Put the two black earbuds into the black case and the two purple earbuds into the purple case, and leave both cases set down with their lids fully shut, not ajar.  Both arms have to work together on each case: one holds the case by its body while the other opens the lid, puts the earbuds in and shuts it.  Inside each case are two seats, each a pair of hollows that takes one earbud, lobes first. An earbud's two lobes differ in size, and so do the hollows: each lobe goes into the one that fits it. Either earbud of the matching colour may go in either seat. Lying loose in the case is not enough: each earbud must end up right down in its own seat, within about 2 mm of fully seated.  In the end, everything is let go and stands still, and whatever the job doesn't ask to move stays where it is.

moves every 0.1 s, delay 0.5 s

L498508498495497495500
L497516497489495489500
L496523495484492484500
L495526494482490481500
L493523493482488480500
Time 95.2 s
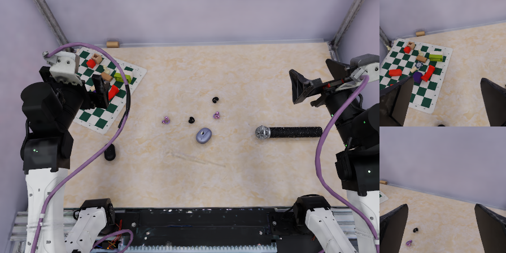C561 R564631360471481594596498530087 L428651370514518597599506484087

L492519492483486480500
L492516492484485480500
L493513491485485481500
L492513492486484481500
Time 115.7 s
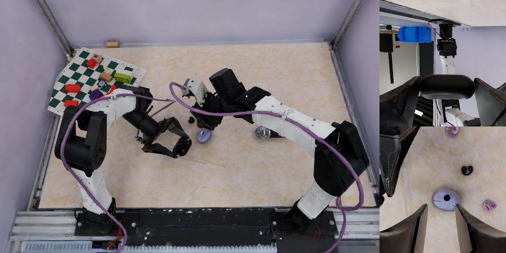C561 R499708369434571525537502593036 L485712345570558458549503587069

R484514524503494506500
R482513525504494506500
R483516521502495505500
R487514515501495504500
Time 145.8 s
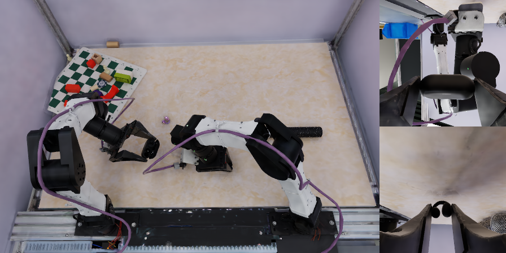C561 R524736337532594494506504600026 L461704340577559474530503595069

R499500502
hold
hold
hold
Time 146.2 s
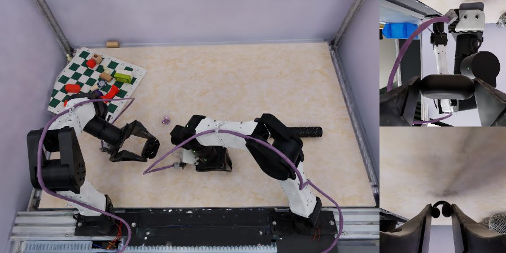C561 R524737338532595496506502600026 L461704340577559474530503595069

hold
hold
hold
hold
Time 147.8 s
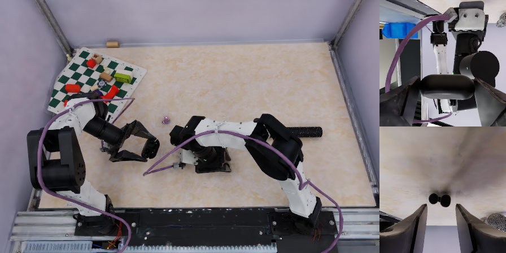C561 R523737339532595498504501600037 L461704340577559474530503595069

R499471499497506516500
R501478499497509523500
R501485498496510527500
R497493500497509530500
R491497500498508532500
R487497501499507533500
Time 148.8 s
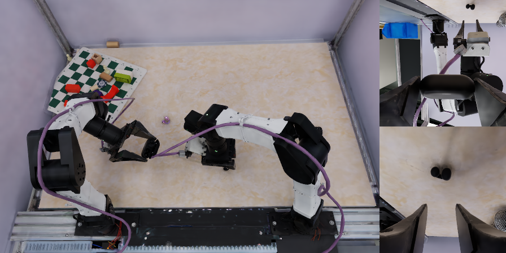C561 R526729338511599492514507599037 L461704340577558474530503595069

R481492507506502536500
R480491508508500536500
R479489509510499536500
R479488510511498536500
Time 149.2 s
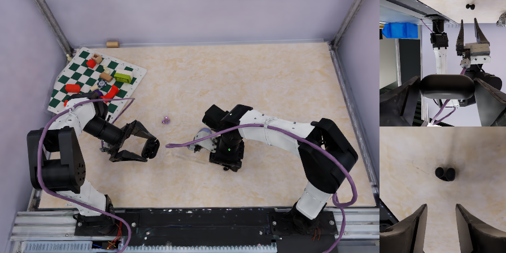C561 R528730337486598489518513597037 L461704340577558474530503595069

R479487510513498535500
R480485511514497535500
R480484511516495534500
R481482512517494534500
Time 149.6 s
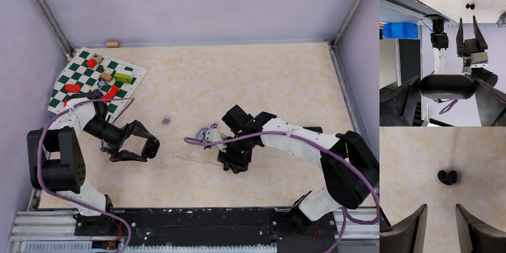C561 R528731336461592493519516597037 L461704340577559474530503595069

R481481512519494533500
R482480511516494527500
R482478511513495520500
R483477512511495515500
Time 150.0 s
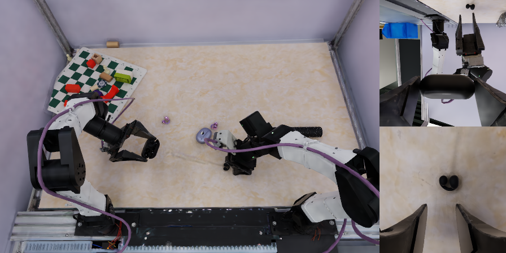C561 R528733335440580499517514597037 L461704340577559474530503595069

R487481509509496512500
R490484507507497510500
R491486506506497508500
R493488504505498507500
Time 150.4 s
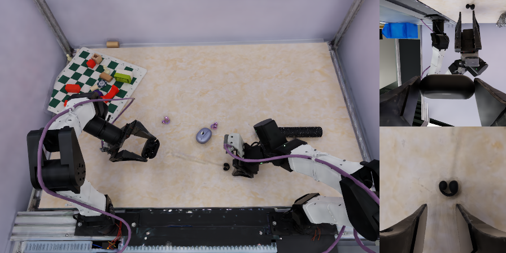C561 R527733336425566505514509599037 L461704340577559474530503595069

R495492503504499505500
R498496502502500503500
hold
hold
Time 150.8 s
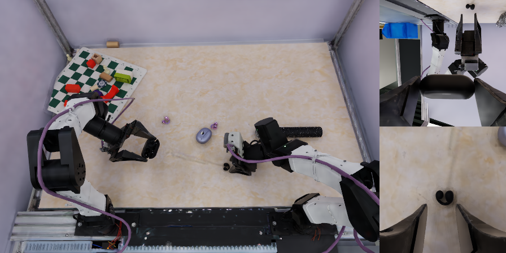C561 R524731337420560506511505599037 L461704340577559474530503595069

R501502500
R501502499
R501502499
R501502499
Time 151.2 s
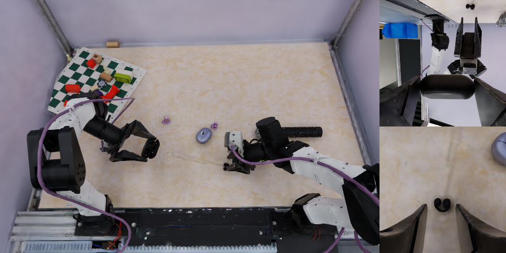C561 R522728338417555507509501600037 L461704340577559474530503595069

R501502500
R501502500
R501502500
R501502500
R501502500
R501502500
R501502500
R501502500
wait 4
R499507500
R497512500500502499500
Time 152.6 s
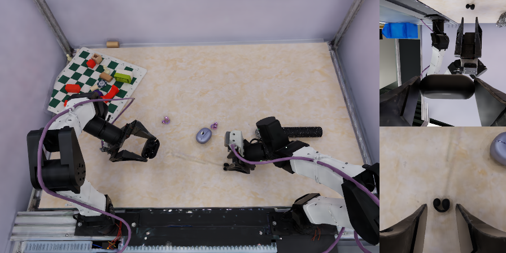C561 R522728338417555507509501600037 L461704340577559474530503595069

R497515501
R496514502502503500500
R494509503504502502500
R493506503504501503500
R492504504504501503500
R493504504504500502500
R493504503504499502500
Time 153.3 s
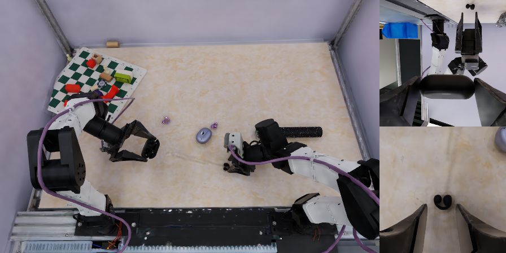C561 R523733338419558507512504599037 L461704340577559474530503595069

R495503502504499502500
R495501501504499502500
R496501499503499501500
R497501498
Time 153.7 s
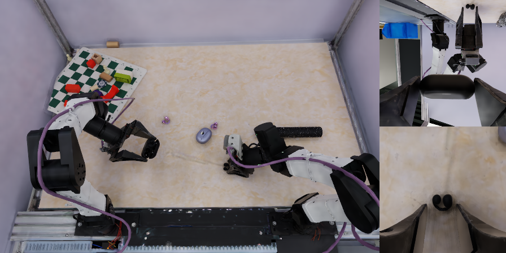C561 R523736338419558509514504599037 L461704340577559474530503595069

R497501498
R498501498
R498501498
R499501498
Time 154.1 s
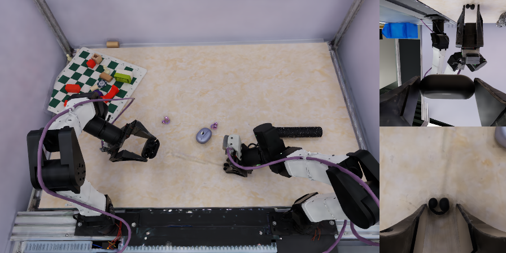C561 R522737339418557511515502599037 L461704340577559474530503595069

R499501498
hold
hold
R501502499
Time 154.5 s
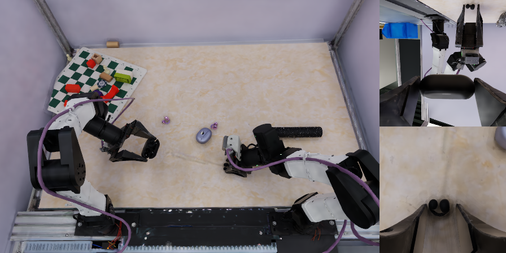C561 R522737339418556511514501599037 L461704340577559474530503595069

R501504499
R501504499
R501504499
R502504498
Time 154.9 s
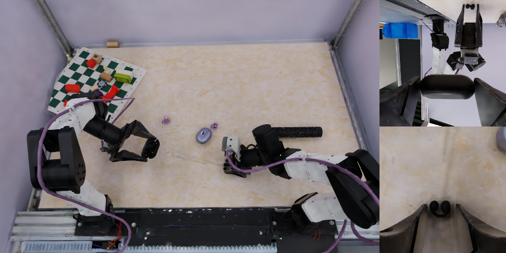C561 R521737339418556511514500599037 L461704340577559474530503595069

R502503498
R503504498
R503504498
R502504498
R502503498
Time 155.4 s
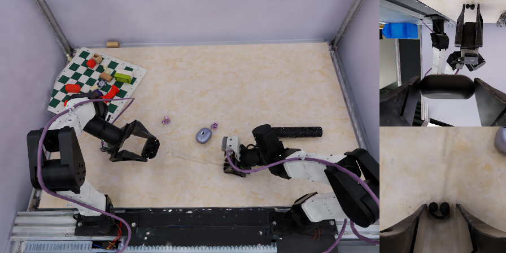C561 R521737339417555512514499599037 L461704340577559474530503595069

R502503498498500499494
R503503498498500499494
R503503498498500499488
R503503498498500499488
R503503497498500499488
R503503497498500499488
R503503497498500499494
R502503497498500499494
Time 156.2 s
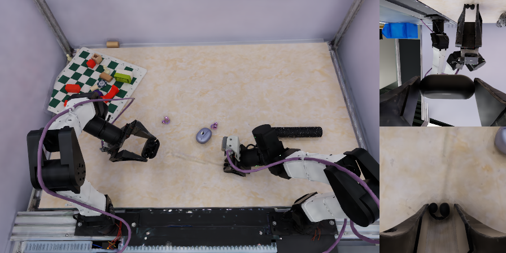C561 R521737339417555512513499599031 L461704340577559474530503595069

R502496497498500499494 L513506505500506500490
R501489497498499499504 L525512509500511500490
R501488497 L526512510500511500490
R496474500498501498500 L528513512500511500490
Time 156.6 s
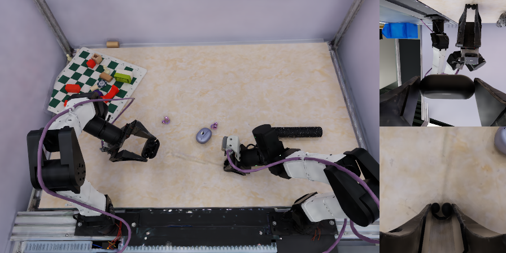C561 R521737339417555512514499599026 L461704340577559474530503595069

R489461503499501498500 L529512514500510500490
R486457507 L525510514500509499490
R474451511501503498500 L518507508500506499490
R467453511499506496500 L506502504
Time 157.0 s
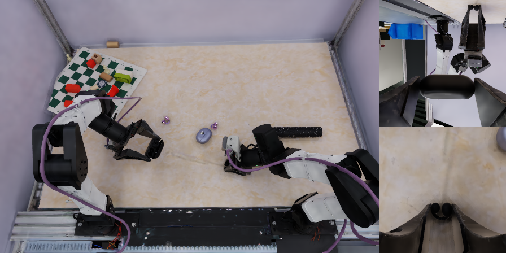C561 R522737338418556510514502599026 L465706341574558467538503592069

R460451511497508493500 L500498503
R458451513497510492500 L499498503
R460454513496512490500 L499498503
R462456512496512490500 L499498503
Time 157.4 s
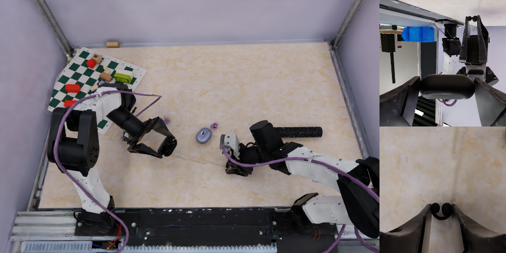C561 R521732336422562506514508599026 L474710344569558458550503587069

R461456511498513490500 L499498502
R462455510499513491500 L499498502
R461454509500513491500 L499499501
R460453509501513492500
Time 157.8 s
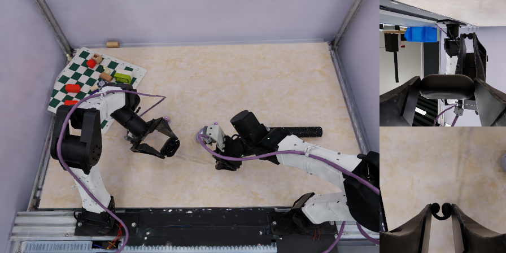C561 R511721336430571503517513598026 L475711344569558457551503586069

R460454509503513492500
R462455507503512492500
R473465506504510496500
R476467506504509497500
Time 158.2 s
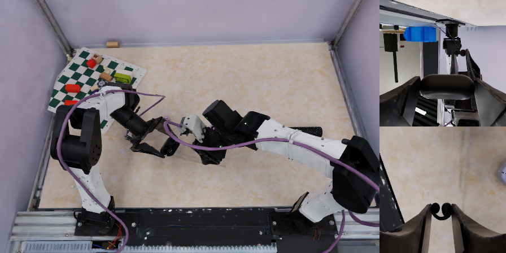C561 R501712337442582503527515595026 L475711345569558457551503586069

R479470505505509497500
R472466507506508499500
R471469505507506501500
R477472504506506502500
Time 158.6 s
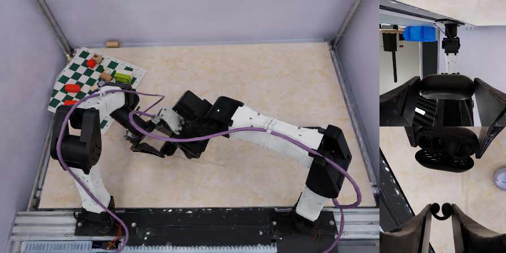C561 R489702338454589506536512592026 L475710345570558457550503586069

R482476505506505503500
R482481506505504505500
R482485506505503507500
R479487507505503508500
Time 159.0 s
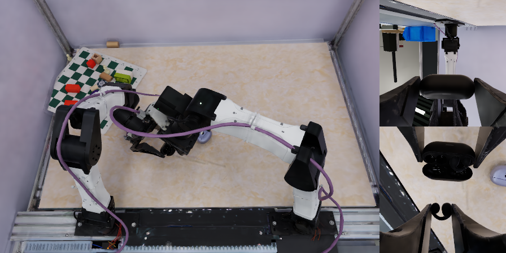C561 R485697338463593509542508590026 L475710345570558458550503586069

R476487508506502509500
R473487509507502509500
R473486508507502510500
R475484507507502510500
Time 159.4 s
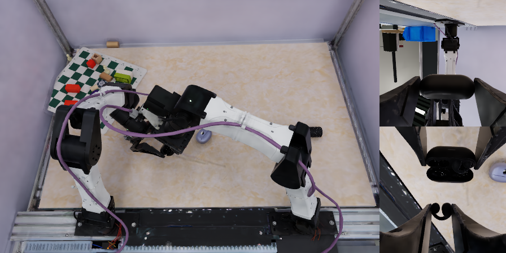C561 R483696338469595510545505589026 L475710345570558458550503586069

R478481507506502511500
R479480507506501511500
R479479507506501511500
R480480507506501511500
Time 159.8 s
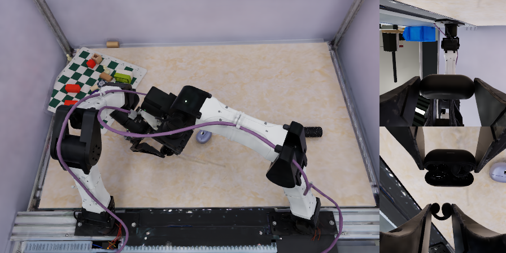C561 R482698339471595510546504589026 L475710345570558458550503586069

R481483506506501510500
R485488505505501508500
R489491504503501506500
R493492504502501505500
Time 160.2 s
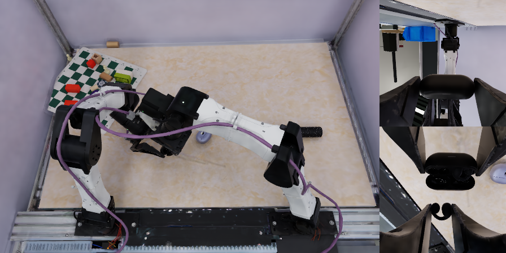C561 R481698339472595511546504589026 L475710345570558458550503586069

R497493503502500503500
R499496501
R501497500
R502497500
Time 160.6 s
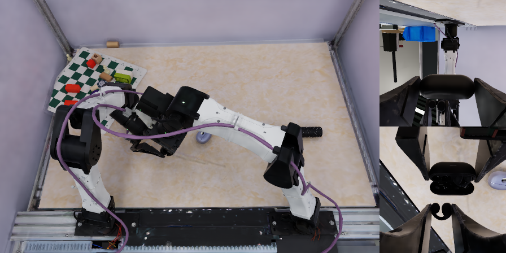C561 R477695339466593514547503588026 L475710345570558458550503586069

R502497499
R502497499
R502497499
R502497499
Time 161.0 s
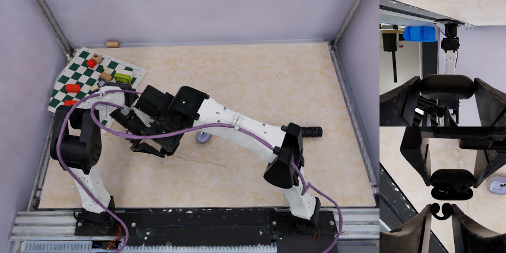C561 R475695340464592516547503588026 L475710345570558458550503586069

R502497499
R502497499
R502498499
R502499499
hold
R501502500
R501502499
R501503500
R498509501498502499500
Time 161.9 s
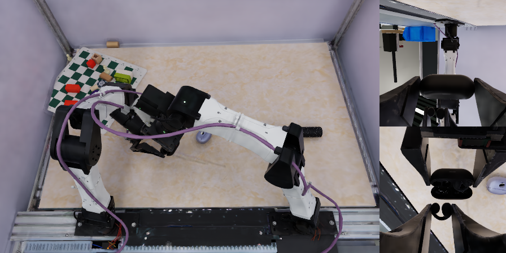C561 R476694340463591517547503588026 L475710345570558458550503586069

R495513503498503500500
R494516504498504500500
R493519504498504500500
R493520504498504500500
R492520505498504500500
R493517505498504500500
R493518505498503500500
R493521505498503500500
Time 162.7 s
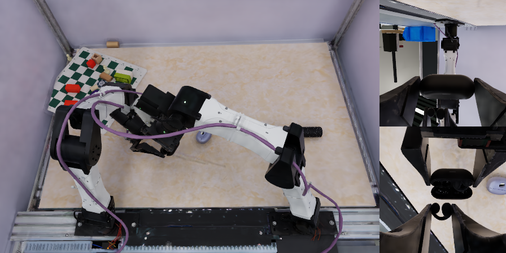C561 R475694340463591517547503588026 L475710345570558458550503586069

R494523504498503499500
R495519504498503499500
R495515504498503500500
R495513504498503500500
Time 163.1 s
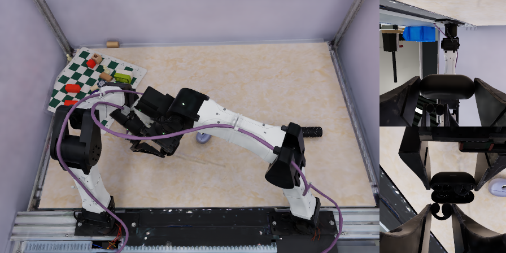C561 R475696341463591517548504588026 L475710345570558458550503586069

R496514504498503500500
R496513504498503499500
R497513504498503499500
R497512503498502499500
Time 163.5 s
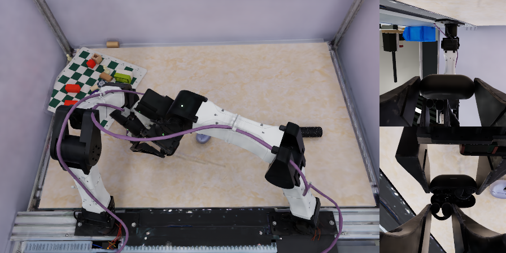C561 R474698341463591517548504588026 L475710345570558458550503586069

R497512503
R498511502
R500508500
R500504499
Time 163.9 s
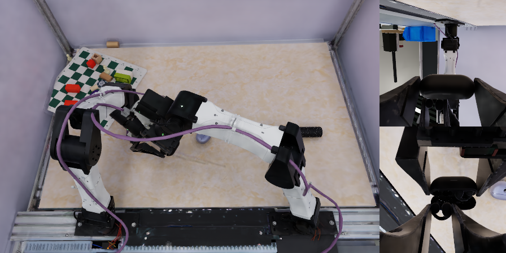C561 R474699341463591517549504587026 L475710345570558458550503586069

R501499499
R500498500
R500498500
R500498500
